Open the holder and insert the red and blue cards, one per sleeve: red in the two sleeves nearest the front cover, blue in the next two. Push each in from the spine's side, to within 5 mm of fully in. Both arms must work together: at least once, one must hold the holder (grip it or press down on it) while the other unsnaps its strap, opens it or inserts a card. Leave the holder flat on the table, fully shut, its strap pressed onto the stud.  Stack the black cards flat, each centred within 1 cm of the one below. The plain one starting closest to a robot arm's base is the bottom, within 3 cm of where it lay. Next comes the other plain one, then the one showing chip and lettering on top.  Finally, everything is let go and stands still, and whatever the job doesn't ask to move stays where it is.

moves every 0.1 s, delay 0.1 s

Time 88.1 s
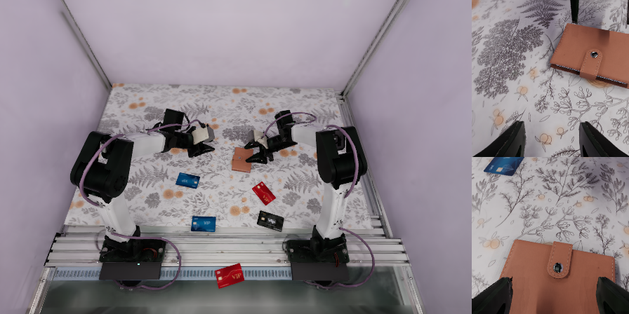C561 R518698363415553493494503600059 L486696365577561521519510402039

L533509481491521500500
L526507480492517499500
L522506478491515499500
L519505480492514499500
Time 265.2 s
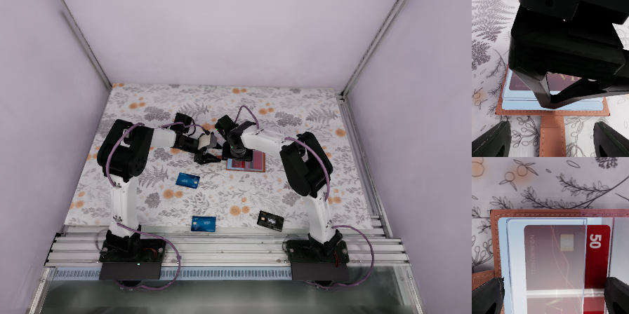C561 R509709365500596528600502494070 L491705361588546493493498400058

hold
hold
hold
R500499500500500501495
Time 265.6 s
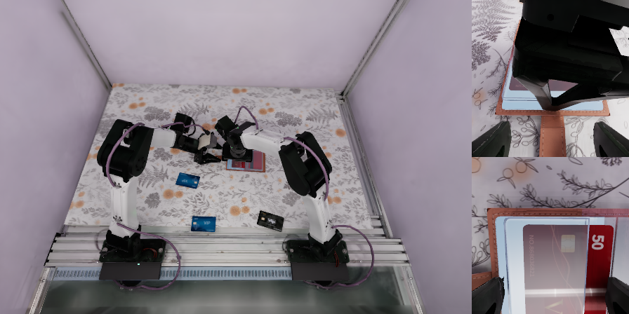C561 R509709365500596527600501495070 L491705361588546493493498400058

R500499500500500501495
R499499500500500501492
R499497501500500501492
R499497501500500501492
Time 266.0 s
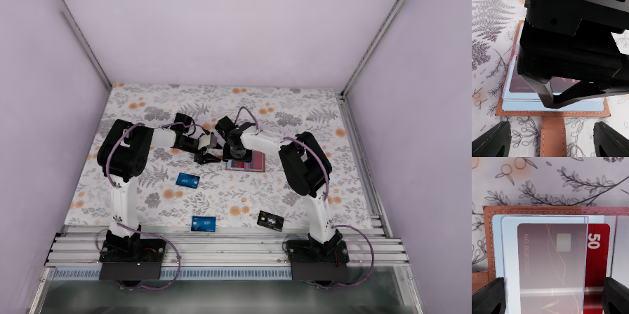C561 R509710365500596527600502496062 L491705361588546493493498400058

R500497501500501500492
R501497501500501500492
R501497501500501499492
R501498501500501499495
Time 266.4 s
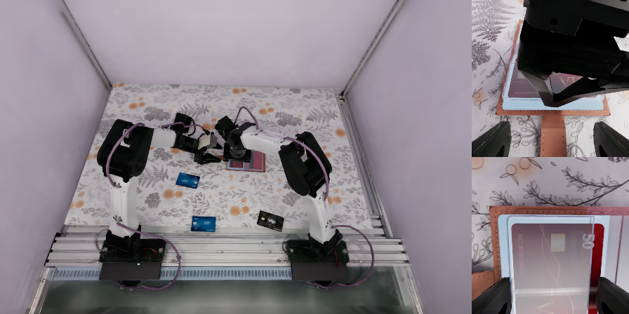C561 R509710365499596527600502496057 L491705361588546493493498400058

R502498501500501499495
R499495501501501506506
R496493501501500513500
R497492501501500519500
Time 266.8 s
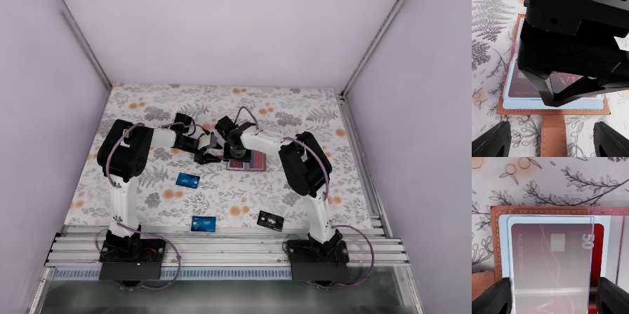C561 R509710365498596526600503496057 L491705361588546493493498400058

R497491501501500523500
R497491501502500524500
R496491501502499524500
R496491501503499525500
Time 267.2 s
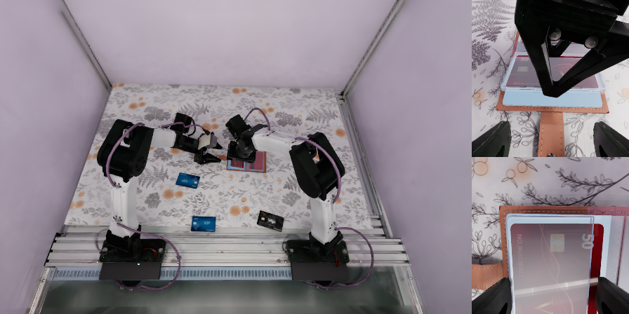C561 R510708365481594527597522493057 L491705361588546493493498400058

R497491501503498527500
R497491501503498528500
R497491501503498529500
R496493501502498521500
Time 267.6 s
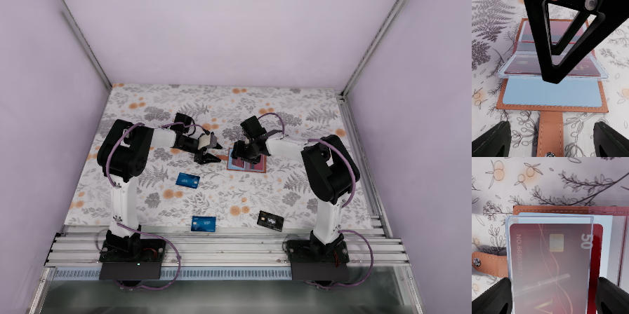C561 R512707365459587528589544493056 L491705361588546493493498400058

R495494501502499514500
R495496501502499507500
R495497501502500505500
R496497501503500505500
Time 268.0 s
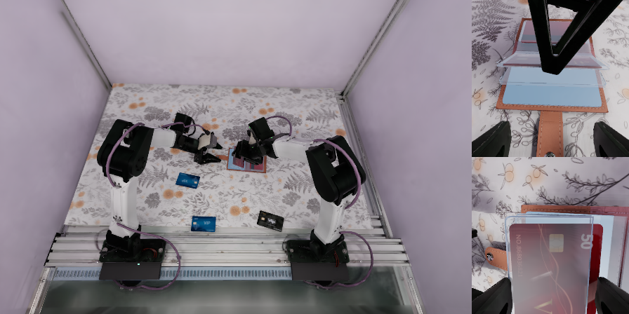C561 R512707365450582528584553494056 L491705361588546493493498400058

R496497501503500505500
R496497501502499504500
R496497501502499503500
R496497501
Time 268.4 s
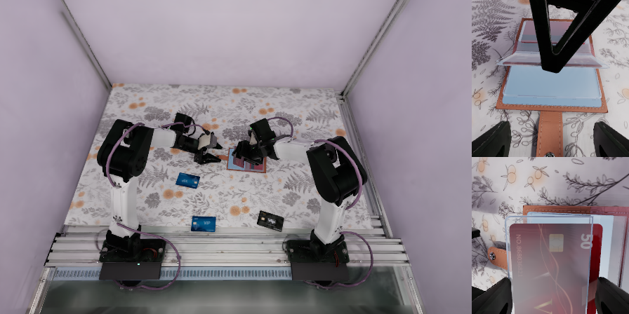C561 R512706365448580529583556494056 L491705361588546493493498400058

R496498501
R497498501
R498499500
hold
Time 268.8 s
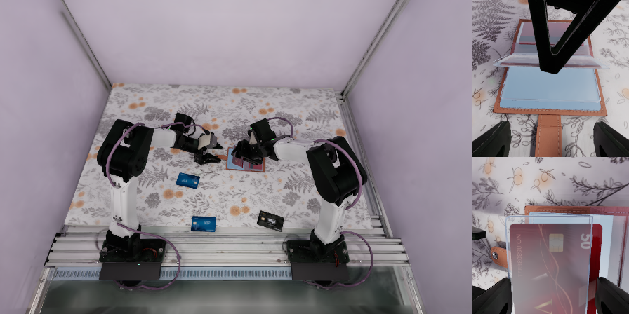C561 R512706365447579530582557495056 L491705361588546493493498400058

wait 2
L507503500
L513505499
L519508500
L523511499
L520514500
